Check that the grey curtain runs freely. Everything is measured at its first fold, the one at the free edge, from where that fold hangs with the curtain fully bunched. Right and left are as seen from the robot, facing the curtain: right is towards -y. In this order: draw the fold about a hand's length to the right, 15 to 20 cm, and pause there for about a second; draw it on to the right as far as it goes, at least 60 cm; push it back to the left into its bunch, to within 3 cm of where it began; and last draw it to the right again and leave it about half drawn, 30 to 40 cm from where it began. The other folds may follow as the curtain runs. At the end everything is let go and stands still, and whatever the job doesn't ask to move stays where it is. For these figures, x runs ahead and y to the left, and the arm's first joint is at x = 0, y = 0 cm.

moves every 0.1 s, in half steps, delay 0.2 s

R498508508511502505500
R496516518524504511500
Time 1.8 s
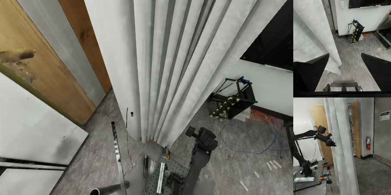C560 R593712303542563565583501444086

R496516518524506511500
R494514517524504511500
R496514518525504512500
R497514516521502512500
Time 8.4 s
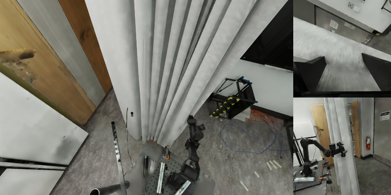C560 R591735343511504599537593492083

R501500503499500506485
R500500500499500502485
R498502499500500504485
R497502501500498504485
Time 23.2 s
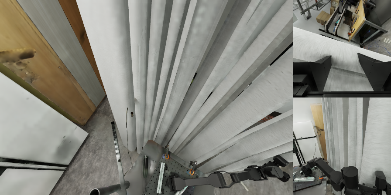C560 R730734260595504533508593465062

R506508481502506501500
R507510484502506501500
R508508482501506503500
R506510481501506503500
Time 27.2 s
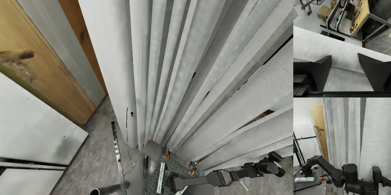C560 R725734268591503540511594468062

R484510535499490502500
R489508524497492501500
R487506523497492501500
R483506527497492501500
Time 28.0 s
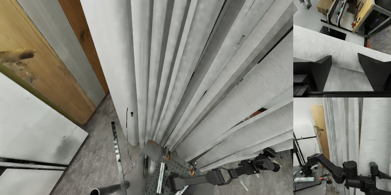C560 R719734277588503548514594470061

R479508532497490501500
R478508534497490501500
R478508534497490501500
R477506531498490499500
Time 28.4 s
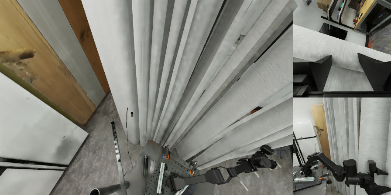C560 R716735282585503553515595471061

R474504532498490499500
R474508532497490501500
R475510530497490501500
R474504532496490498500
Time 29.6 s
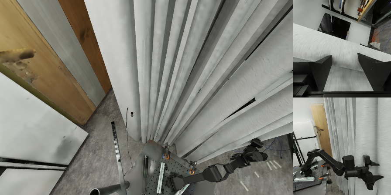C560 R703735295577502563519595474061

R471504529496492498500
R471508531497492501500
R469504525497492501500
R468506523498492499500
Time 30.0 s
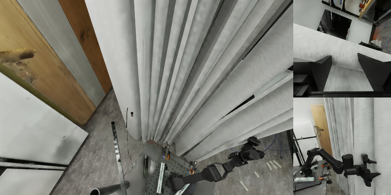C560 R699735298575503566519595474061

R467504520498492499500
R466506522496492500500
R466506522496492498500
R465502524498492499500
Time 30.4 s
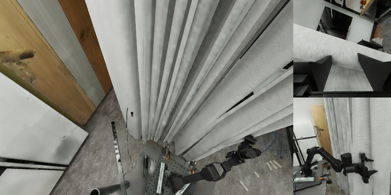C560 R693735301573503569520595475061

R466506522498492499500
R466504522498494499500
R464504521498494499500
R464504521496492498500
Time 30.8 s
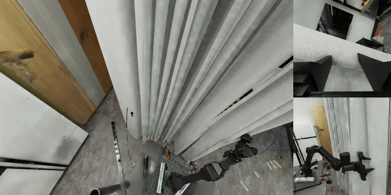C560 R688735304571503571521595475061

R466504517496492498500
R466506517498494499500
R466506517498494499500
R465504519496492498500
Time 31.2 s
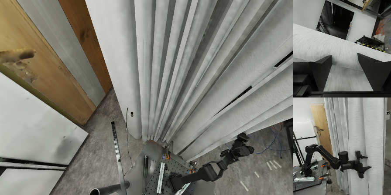C560 R682735306569503573521595476061

R466504517496492498500
R465502519498492499500
R462502520498492499500
R466502517498494499500
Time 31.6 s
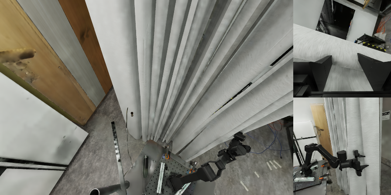C560 R677735308567503574522595476061

R465502519498492499500
R466502517496492498500
R463500518496492498500
R463502518498492499500
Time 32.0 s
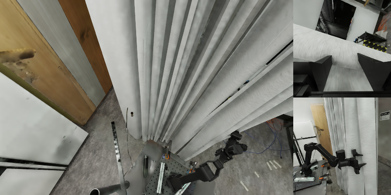C560 R671735310565503576522595477061

R463502518499492497500
R466502517499492497500
R464500516498492499500
R464500516498492499500
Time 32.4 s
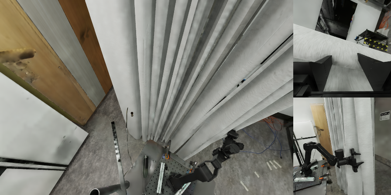C560 R665735312562503578523595478061

R463500518499492497500
R463500518499492497500
R464502516498492499500
R467500515496492498500
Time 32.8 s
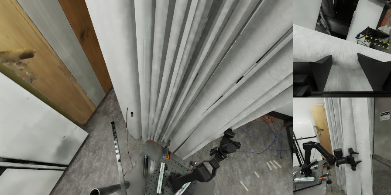C560 R659735314560503580524595478060

R464500516497492497500
R464500516499492497500
R463502518499492497500
R466500517499492497500
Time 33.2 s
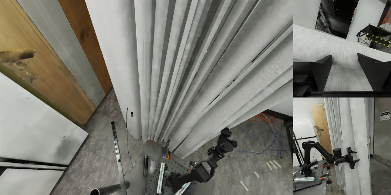C560 R654735317557504582524595479060

R465500515499492497500
R465500515498492499500
R464500516497492497500
R464500516499492497500
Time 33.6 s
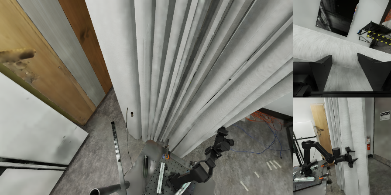C560 R648735319554503584525595480060

R464500516499492497500
R464500516499492497500
R464498516499490497500
R465500515499490497500
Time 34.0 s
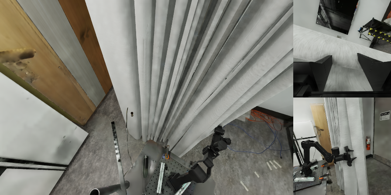C560 R642735321551504586525595481060

R465498515499490497500
R462498516497492497500
R462498516499492497500
R465498515499492497500
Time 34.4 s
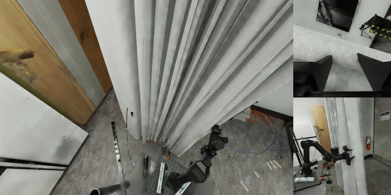C560 R637735323548504588526595482060

R464498516499490497500
R465500515499490497500
R464496516499490497500
R462498516499490497500
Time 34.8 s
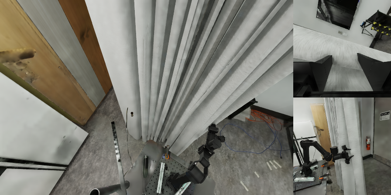C560 R631735325544504590527595483060

R462496516500490496500
R463498514499490497500
R465496515499490497500
R464496516499490497500
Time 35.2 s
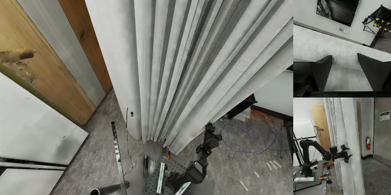C560 R625735327540504591527595484060

R462498516499490497500
R463496514500492496500
R462498516500490496500
R465498515499490497500
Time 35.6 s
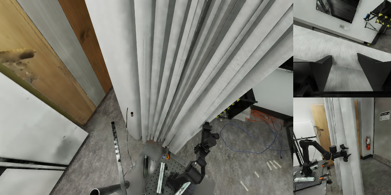C560 R619735329536504593528595485060

R462496516499490497500
R463498514499490497500
R463496514500490496500
R465496515502490496500
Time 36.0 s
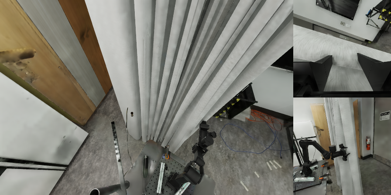C560 R615735331533504594529595486060

R463498514501490498500
R465496515499490497500
R473496510500492496500
R476496509500494496500
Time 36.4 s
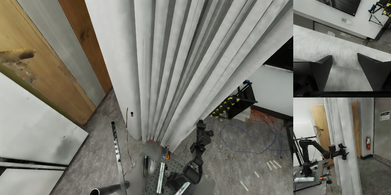C560 R608735334528504596529595488060

R473498510499492497500
R471496511501492498500
R473496510502492496500
R476498509500492496500
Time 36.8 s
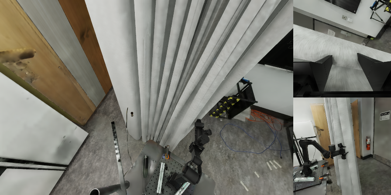C560 R605735335525504597530595488060

R476498509499492497500
R476496509501494498500
R479496508500494496500
R479498508499494497500
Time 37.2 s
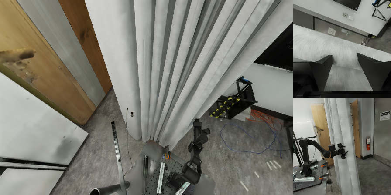C560 R601735337522504597530595489060

R482498505501494498500
R481496507502494496500
R482496505500494496500
R480496506499494497500
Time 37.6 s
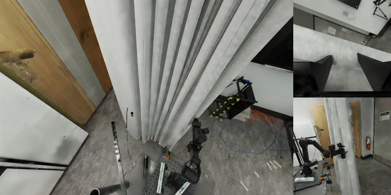C560 R599735338521504598530595490060

R484496506501494498500
R483498508501494498500
R483496508502494496500
R481498507500494496500
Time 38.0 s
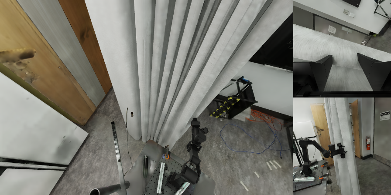C560 R598735338519504598530595490060

R482496505500494496500
R481498507499494497500
R485498504
R488494503
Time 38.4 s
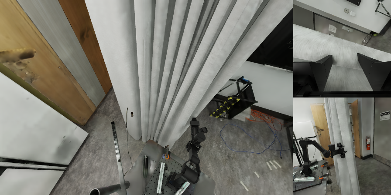C560 R596735339517504598531595491060

R492494503
R490496502
R493496501
R493498501
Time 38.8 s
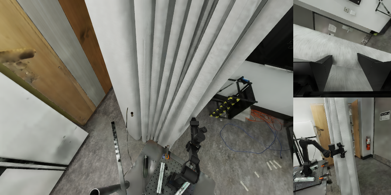C560 R595735339517504599531595491060

R492498503
R497496501
hold
hold
hold
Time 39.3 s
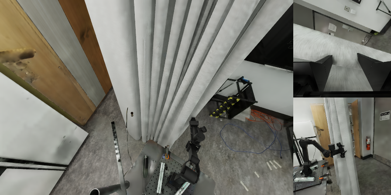C560 R594735339515505599531595491060

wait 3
R511500496502502501500
R524498491502506501500
R529500489500508500500
R532500488500508500500
R533502486500510500500
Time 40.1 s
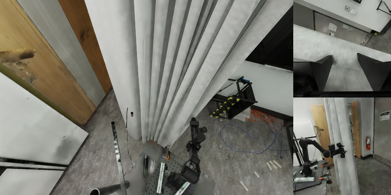C560 R596735339515504599531595491060

R534502487500510500500
R534500487500508500500
R529498489500508500500
R529500489500508500500
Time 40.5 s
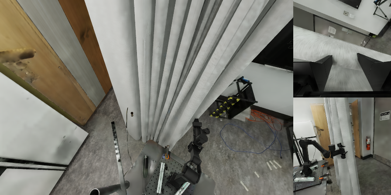C560 R601735337520504598531594490060

R530500487500508500500
R534500487500508500500
R534500487500510500500
R533500486500508500500
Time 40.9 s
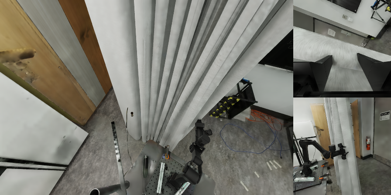C560 R606735335524504597531595488060

R533500486500508500500
R535502485500510500500
R529498489500508500500
R529500489500508500500
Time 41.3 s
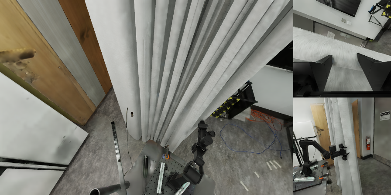C560 R611735333528504596530595487060

R532498488500508500500
R534500487500508500506
R533500485500508500500
R533502486500508500500
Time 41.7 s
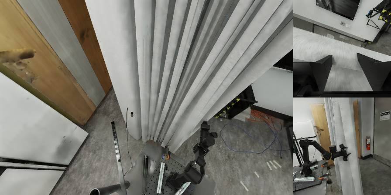C560 R616735331532504595529595486060

R533500486500508500500
R533502486500508500500
R527502488500508500500
R527502488500508500500
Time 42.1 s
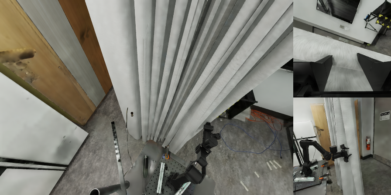C560 R623735328537504593529594484059

R530502487500508500500
R533502485499508502500
R533500486500508500500
R533500486500508500500
